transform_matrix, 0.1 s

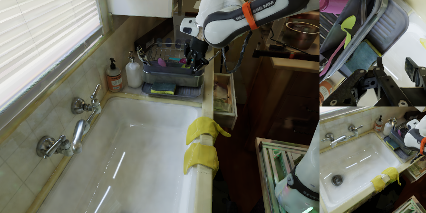R 441 -338 386, 20 -18 -96, -66 70 -27, 40. Camera 391 433 828, 18 -73 -66, -97 -24 0
matrix: -0.724 -0.660 0.200 0.441 -0.690 0.702 -0.180 -0.338 -0.022 -0.268 -0.963 0.386; gripper: 0.040

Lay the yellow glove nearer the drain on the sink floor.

matrix: -0.643 -0.739 0.202 0.412 -0.766 0.626 -0.147 -0.289 -0.018 -0.249 -0.968 0.382
